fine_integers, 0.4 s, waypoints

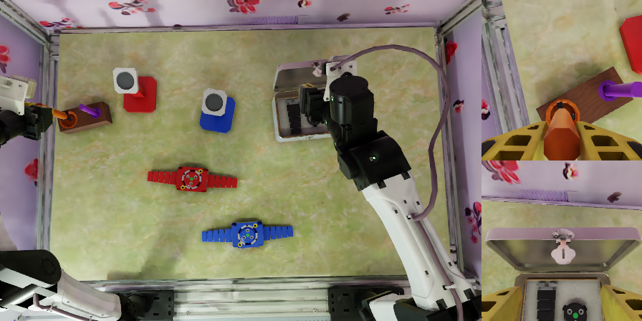R 522 -161 220, 74 6 -67, 8 -100 1, 54. L 507 488 146, 53 -15 -83, -28 -96 0, 18. Camera 307 20 862, 9 0 -100, -2 -100 0
52232,-16106,22016,-28449,-1256,-12618,5375,50687,48760,14580,29036,-4182,8815,1781

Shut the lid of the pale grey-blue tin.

52231,-16106,22014,-28449,-1256,-12617,5392,50724,48776,13303,29039,-4108,8396,316
